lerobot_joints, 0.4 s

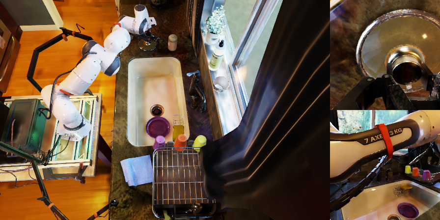R joints 41 63 31 -56 -32 123 7, 443 703 46, 8 17 -98, -88 48 1, 44. Camera 522 -549 1284, 3 45 -89, 100 -3 2
{"j1.pos": 40.7, "j2.pos": 62.9, "j3.pos": 31.0, "j4.pos": -56.2, "j5.pos": -31.9, "j6.pos": 123.3, "j7.pos": 6.6, "grip.pos": 49}

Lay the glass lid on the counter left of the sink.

{"j1.pos": 41.3, "j2.pos": 63.0, "j3.pos": 30.2, "j4.pos": -56.2, "j5.pos": -32.5, "j6.pos": 125.0, "j7.pos": 8.1, "grip.pos": 3}
